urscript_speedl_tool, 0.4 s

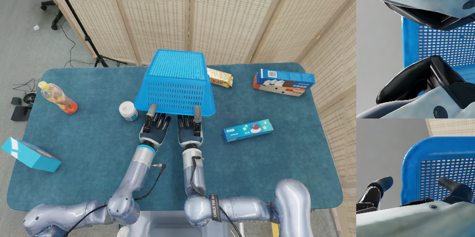R 45 539 277, 9 -72 69, 3 69 72, 69, tips 11 88 126, 3 144 142, -6 84 87, -22 83 79, -40 84 73. L -88 536 282, 13 -66 74, 2 75 66, 1, tips -11 103 102, 3 114 133, 14 80 94, 26 83 71, 44 81 67. Camera 846, -2 92 39, 100 3 0

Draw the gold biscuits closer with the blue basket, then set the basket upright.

speedl(in_tool([0.001, -0.008, 0.000, -0.01, 0.00, 0.00]), a=5) # right
rq_move(195) # right
set_thumb([0.002, 0.033, -0.037]) # right
set_index([0.000, -0.050, -0.006]) # right
set_middle([0.000, 0.000, 0.000]) # right
set_ring([0.000, 0.000, 0.000]) # right
set_little([0.000, 0.000, 0.000]) # right
speedl(in_tool([0.000, 0.000, 0.000, 0.00, 0.00, 0.00]), a=5) # left
rq_move(255) # left
set_thumb([0.000, 0.000, 0.000]) # left
set_index([0.000, 0.000, 0.000]) # left
set_middle([0.000, 0.000, 0.000]) # left
set_ring([0.000, 0.000, 0.000]) # left
set_little([0.000, 0.000, 0.000]) # left
